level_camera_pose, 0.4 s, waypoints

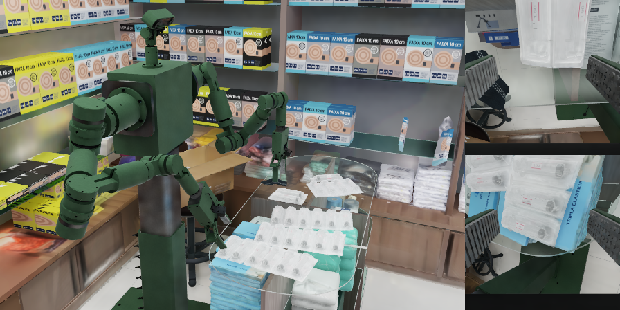R -20 761 1334, 40 85 35, -14 43 -89, 85. L 197 782 1859, 0 100 0, -41 0 -91, 85. Base. Camera 858, 0 34 94, 100 0 0
R495690583540585535486543411085 L549695715500600500459500409085 B500500500

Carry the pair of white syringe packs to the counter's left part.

B510487500
